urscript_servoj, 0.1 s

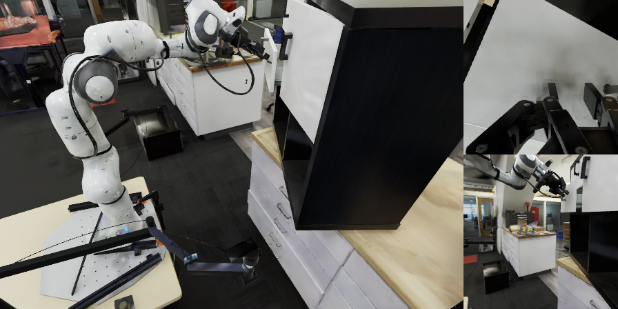R joints -8 -4 20 -97 -35 140 28, 704 95 502, 78 -23 -58, 9 96 -26, 34. Camera 102 -763 843, 36 68 -64, 89 -46 2
servoj([-0.1470, -0.0666, 0.3548, -1.6985, -0.6107, 2.4451, 0.4826])
rq_move(156)

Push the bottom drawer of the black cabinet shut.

servoj([-0.1603, 0.0965, 0.3426, -1.5081, -0.6481, 2.4617, 0.4087])
rq_move(155)
